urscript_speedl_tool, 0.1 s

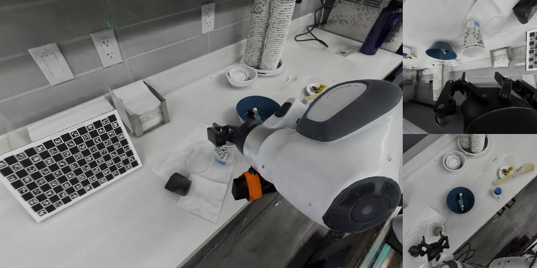R 76 359 360, -22 51 83, -97 -3 -23, 85. Camera 567, 0 74 67, 100 0 0

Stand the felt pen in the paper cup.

speedl(in_tool([-0.035, -0.062, 0.054, 0.01, 0.25, 0.01]), a=5)
rq_move(33)
